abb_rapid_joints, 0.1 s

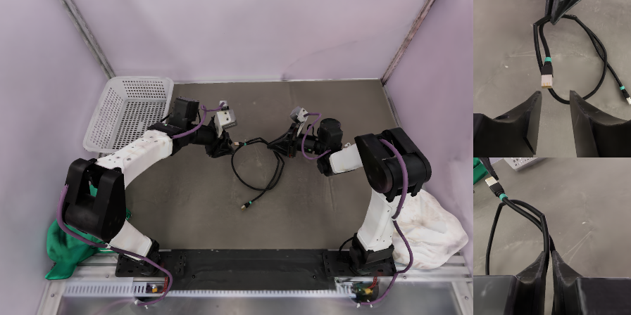R joints 13 111 41 58 -55 6, 368 -71 95, 35 93 -12, 88 -37 -29, 6. L joints -22 92 61 -14 45 35, 332 63 148, 20 -84 -51, -97 -24 3, 31. Camera -112 20 855, 49 3 -87, 0 -100 -3
T_ROB_R: MoveAbsJ [13.4,111.3,41.0,58.0,-55.2,5.6], vmax, fine, tool0;
T_ROB_R: g_MoveTo 5.8;
T_ROB_L: MoveAbsJ [-21.6,92.2,60.6,-14.4,45.3,34.9], vmax, fine, tool0;
T_ROB_L: g_MoveTo 30.6;

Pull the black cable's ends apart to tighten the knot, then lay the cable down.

T_ROB_R: g_MoveTo 0.0;
T_ROB_L: MoveAbsJ [-23.8,95.6,62.3,-8.6,44.3,31.7], vmax, fine, tool0;
T_ROB_L: g_MoveTo 32.0;
